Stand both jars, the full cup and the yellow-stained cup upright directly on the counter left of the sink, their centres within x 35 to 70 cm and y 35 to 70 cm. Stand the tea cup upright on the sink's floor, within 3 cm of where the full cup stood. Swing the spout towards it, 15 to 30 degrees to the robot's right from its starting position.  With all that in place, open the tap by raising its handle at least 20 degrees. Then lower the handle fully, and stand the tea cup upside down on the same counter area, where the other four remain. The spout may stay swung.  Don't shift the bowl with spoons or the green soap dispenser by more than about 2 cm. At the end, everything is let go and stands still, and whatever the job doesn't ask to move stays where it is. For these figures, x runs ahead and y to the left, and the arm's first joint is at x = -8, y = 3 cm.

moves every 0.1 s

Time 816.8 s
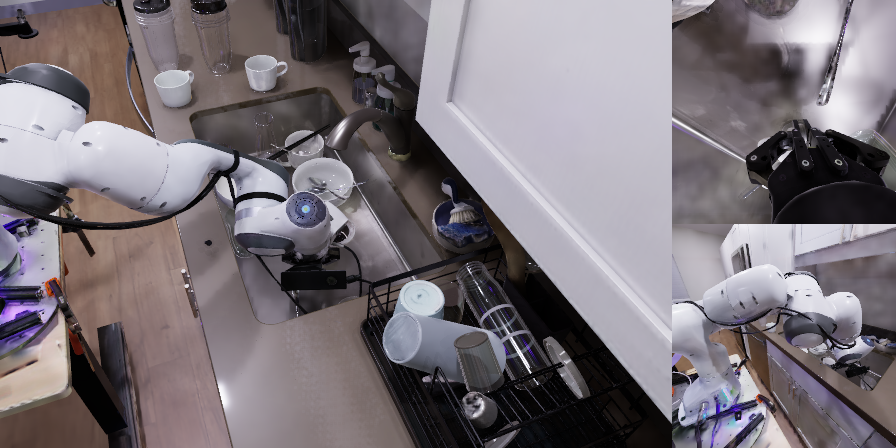C546 R485743451498592540400500496013e394614399

R500497501500500500487
R499497501500500501487
R498497501500501501487
R498497500
R498497500
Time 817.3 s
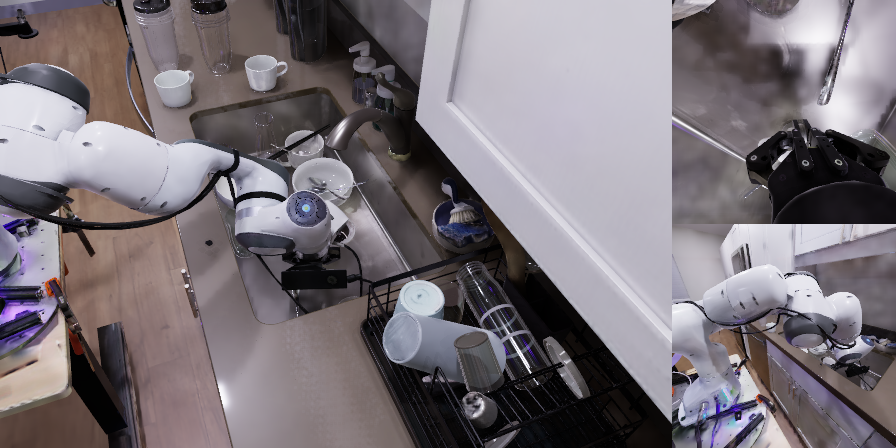C546 R485743451499592540400500496013e394615399

R498497500
R498497500
R498497500
R498498500
R498498499
R498498499
R498498499
R498498499
R498498499
R498498499
R498499499
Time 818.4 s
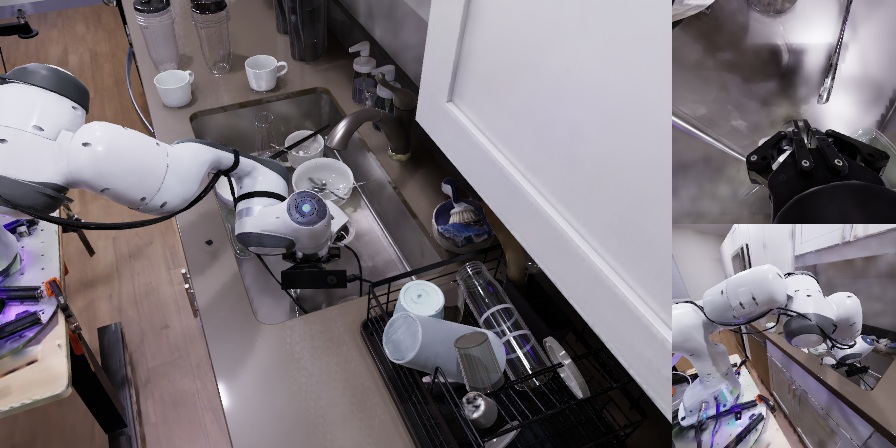C546 R485743451498591540400500497013e394614399

R498499500
R498499500
hold
hold
hold
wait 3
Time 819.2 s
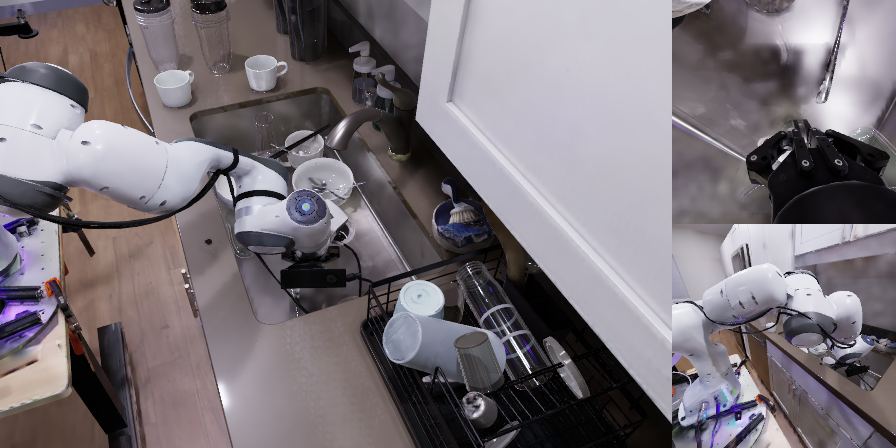C546 R485742451498592540400500496013e393613399

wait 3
R501488499
R501476499
R497455499500498500490
R492439499
R481427500501497501490
R472422501501496501490
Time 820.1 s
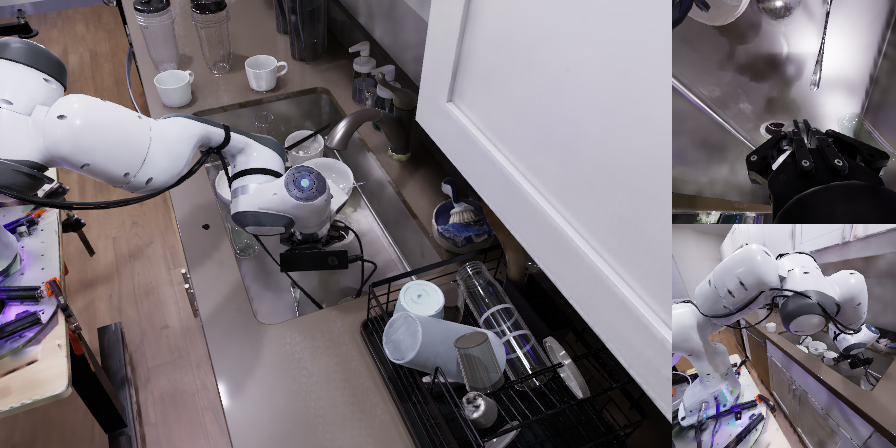C546 R485728451498592540400501494013e391604397

R462425511501496501490
R455430520500496501490
R458445530500497501490
R463458535500497501490
R470467537
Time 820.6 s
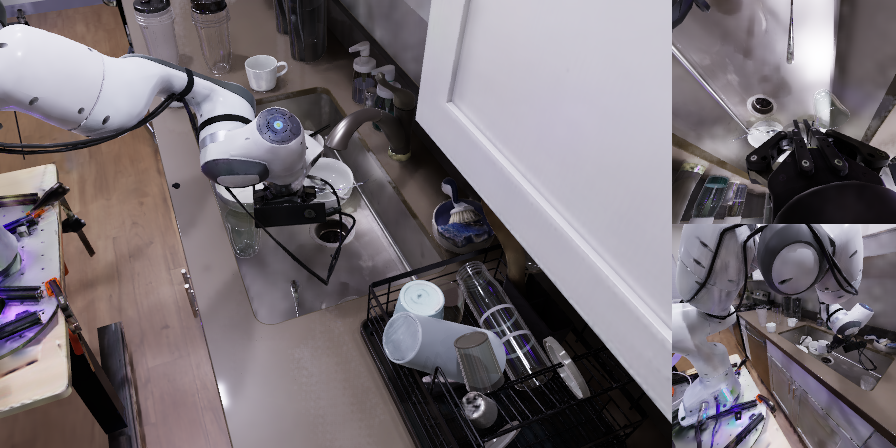C546 R470704459494592539401499487013e380582397

R481476528
R487479530502500499490
R491479533502500498490
R492478540503500497490
R497480535503501497490
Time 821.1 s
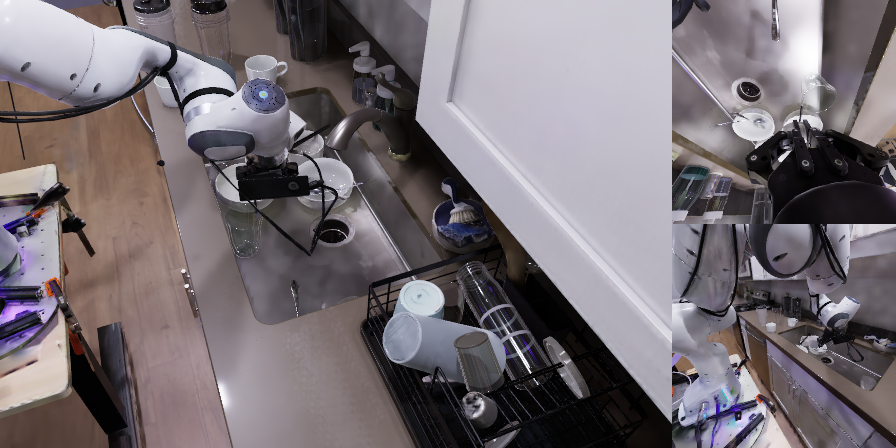C546 R461699470490592538402496483013e377576401

R498480538502501496490
R498480540502500496490
R497479546502500496490
R500481540503501496490
R500481541503501496490
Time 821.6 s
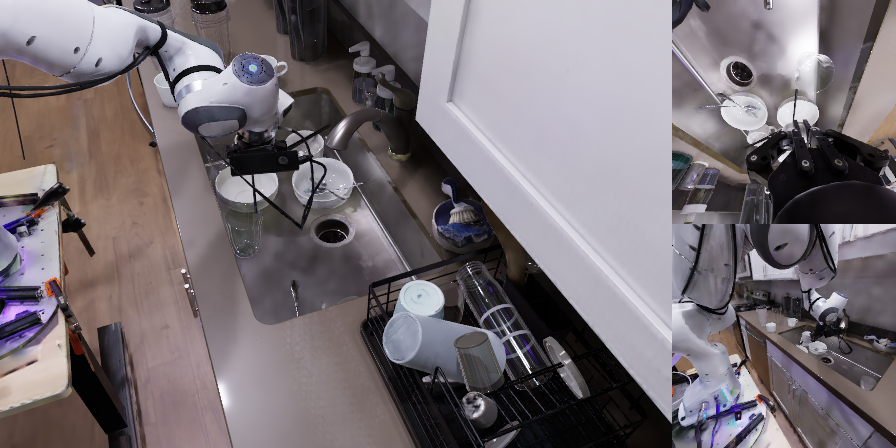C546 R454695483488592537402496480013e376572406

R499481542503500496490
R498480546503500496490
R501482540503501496490
R500481542503501496490
R499481544503501496490
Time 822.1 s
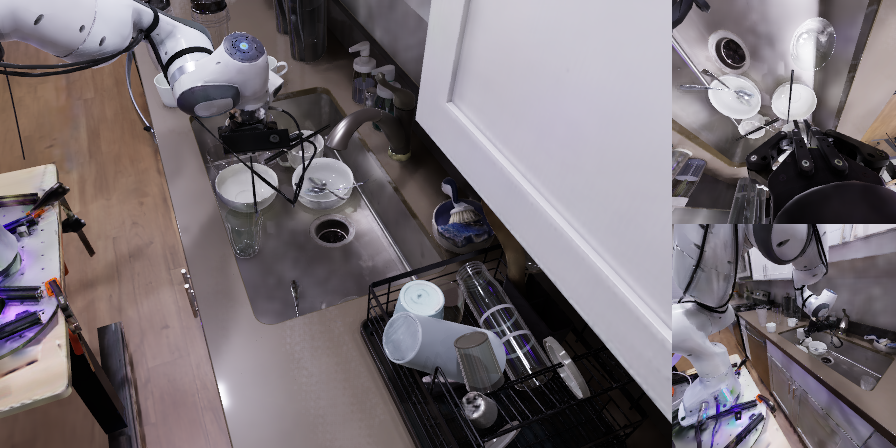C546 R448692496487592537403496476013e376570411

R498480548503500496490
R501481542503501496490
R500481544504501496490
R499481545504500496490
R497481549504500496490
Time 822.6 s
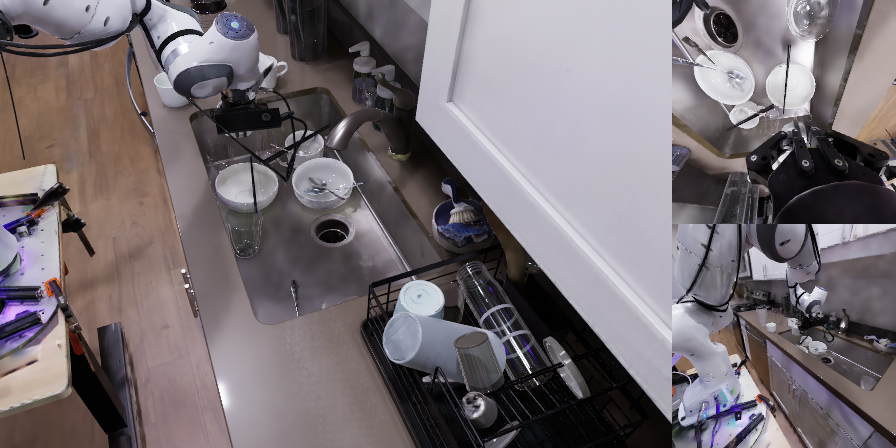C546 R442689509486592536404496473013e376568417

R500483543504501497490
R500484546504501497490
R500484548504500497490
R499484553504500496490
R504484546504501496490
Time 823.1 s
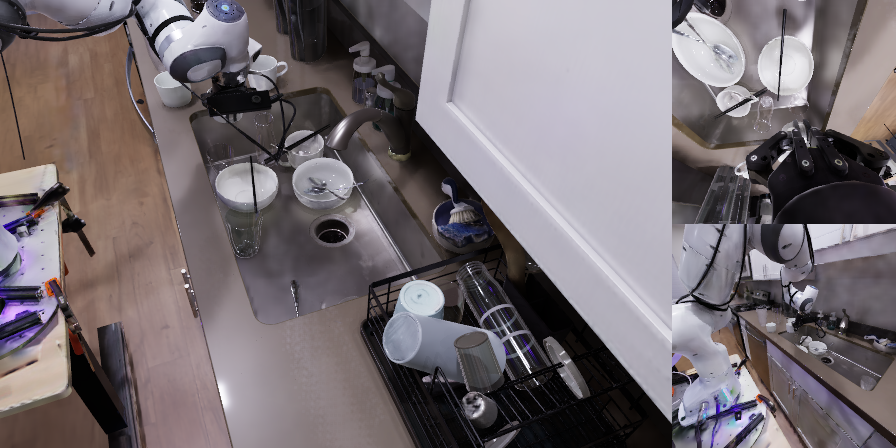C546 R434688523485592535405496470013e376568424

R505485548504500496490
R506487549504500496490
R505489553504500496490
R508490547504500497490
R507492549504500497490
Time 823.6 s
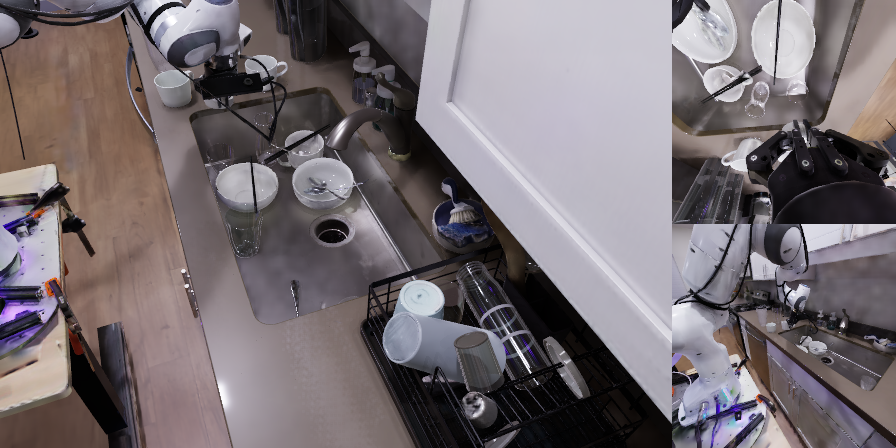C546 R428686536484593534406496467013e376568431

R507495552505500497490
R505498555505499497490
R507499551505500497490
R509505547505500498490
R512510542505500498490
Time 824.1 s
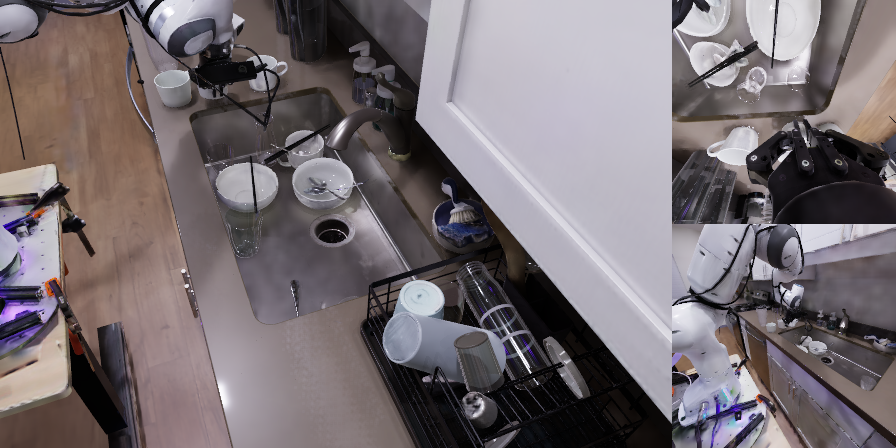C546 R423687547484593533407497464013e377570438

R514512538505500498490
R515511535506501498490
R516511530506502498490
R517510525506502498490
R518509522505502498490
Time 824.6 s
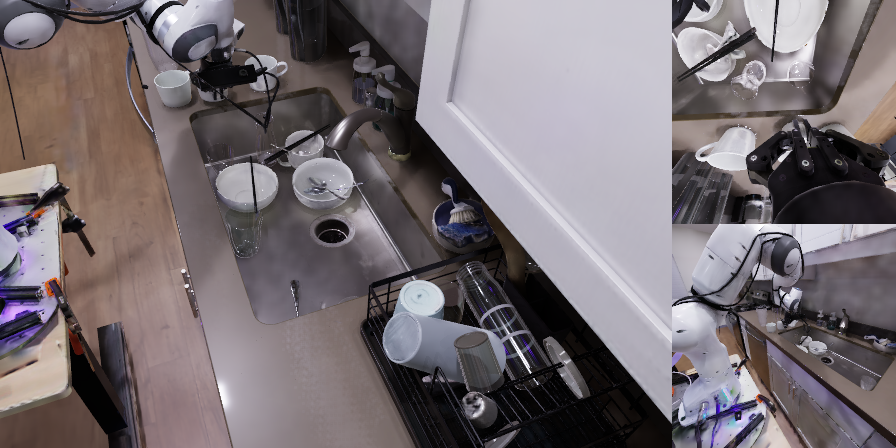C546 R422692552483593534407497463013e380574442

R518508520505502498490
R518508521505502498490
R517506520505502498490
R516505519504502498490
R515505518504501498490
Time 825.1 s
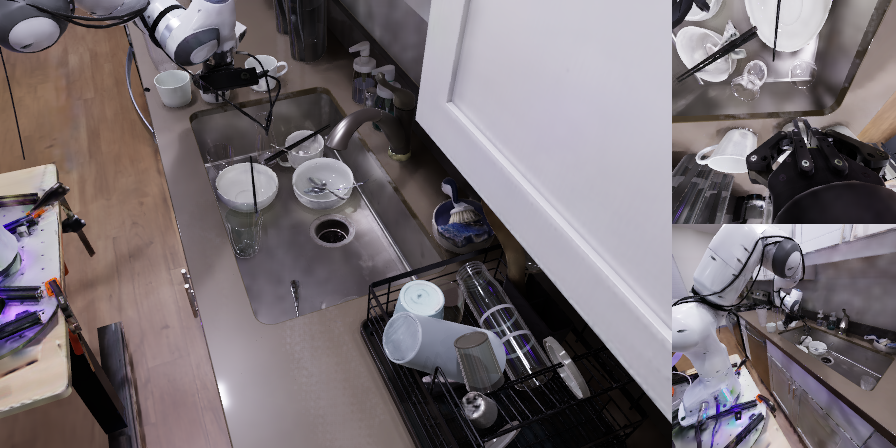C546 R422693552483592534407497463013e381575442

R515505518504501498490
R514505518504501498490
R514505518504501498526
R512504516504501499526
R509503511503501500525
R506501506502501500515
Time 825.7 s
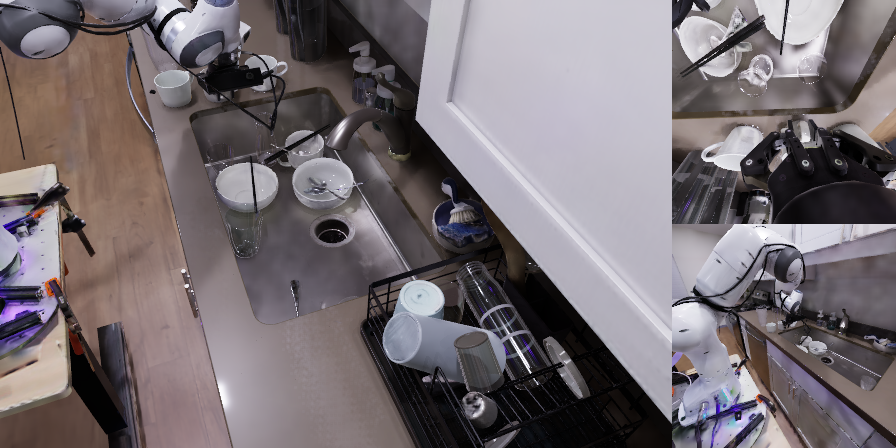C546 R426695557485591538407499464036e383578444

R503500501500500500506
R501498499
R499498498
R498498498
R498498497
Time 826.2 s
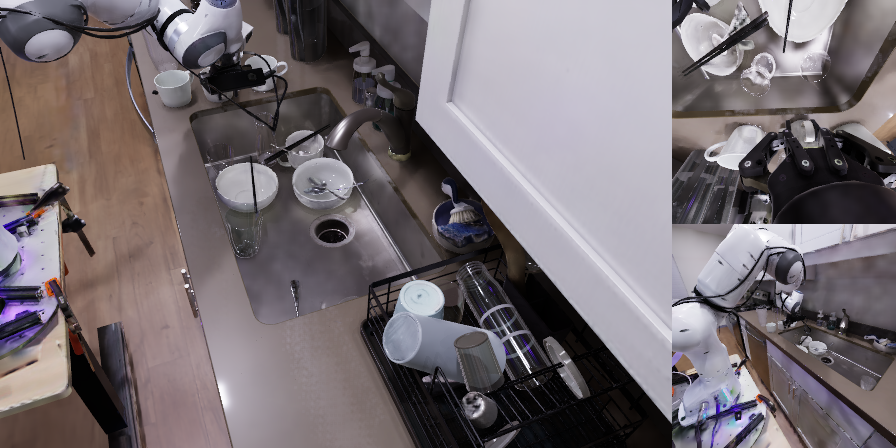C546 R427695558485591539407500464039e384580443

R498499496
R498499496
R498498496
R498498496503500501500
R498498497506500502500
R498498497513500505500
R496497500519500507500
R496497503525500509500
R496498505529500510500
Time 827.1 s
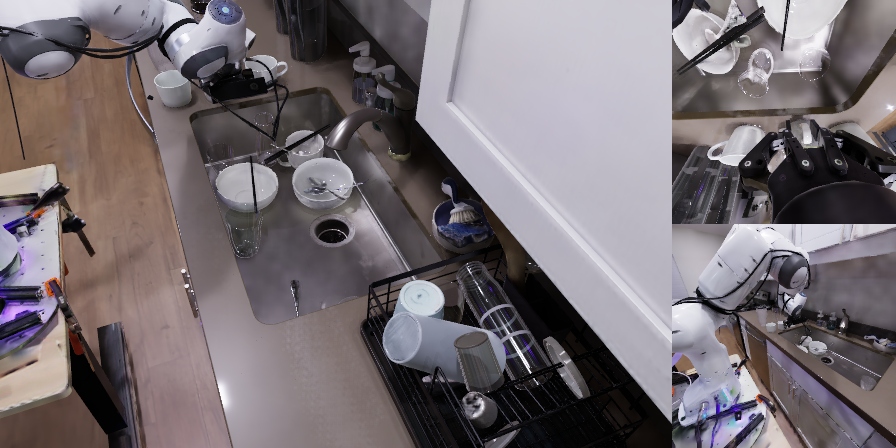C546 R426695555480585548407499464039e387584436

R497496508531500511500
R498494511532501511500
R500491513533502511500
R501489514533502510500
R502486514533503510500
